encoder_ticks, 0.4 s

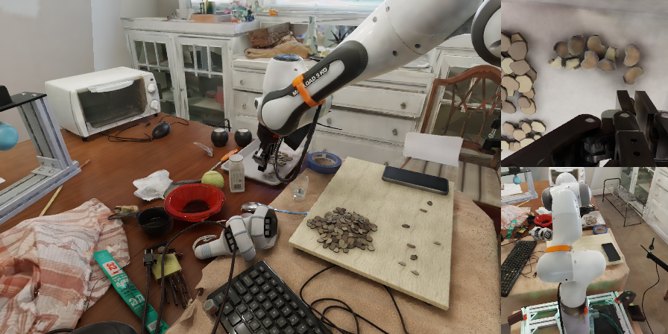R joints -3 52 -10 -81 9 146 -19, 767 -154 36, 22 -8 -97, -5 99 -10, 9. Camera 382 535 501, 46 -73 -51, -85 -53 0
2015,2639,1932,1124,2146,3710,1837,9

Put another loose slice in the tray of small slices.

1999,2656,1946,1157,2161,3678,1835,27
